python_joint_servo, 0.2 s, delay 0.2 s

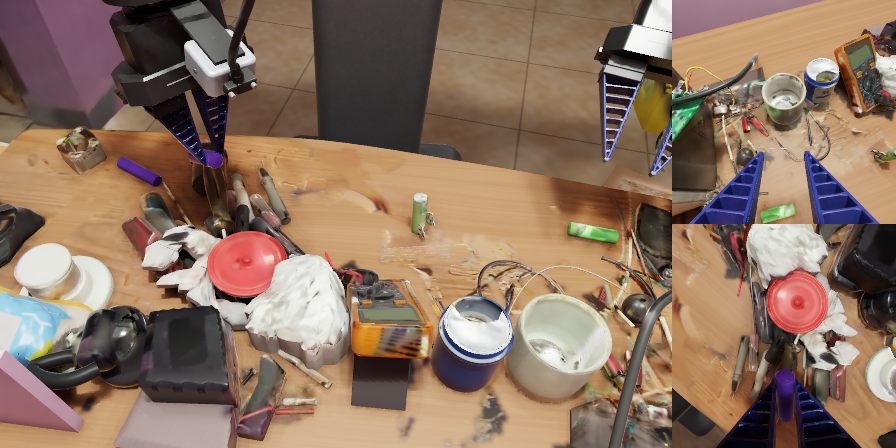R joints -26 -48 35 -123 -45 88 -79, 300 -168 137, 18 18 -97, 71 -71 0, 16. L joints 24 59 -20 -135 0 30 48, 304 229 170, 74 -29 -61, -36 -93 0, 38. Camera 674 4 501, -63 -8 -78, -11 99 -1
right.servo_j([-0.451, -0.831, 0.618, -2.148, -0.786, 1.542, -1.381])
right.gripper.move(0.016)
left.servo_j([0.425, 1.033, -0.354, -2.351, -0.008, 0.522, 0.835])
left.gripper.move(0.038)

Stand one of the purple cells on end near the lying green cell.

right.servo_j([-0.420, -0.779, 0.702, -2.210, -0.684, 1.411, -1.413])
right.gripper.move(0.000)
left.gripper.move(0.039)
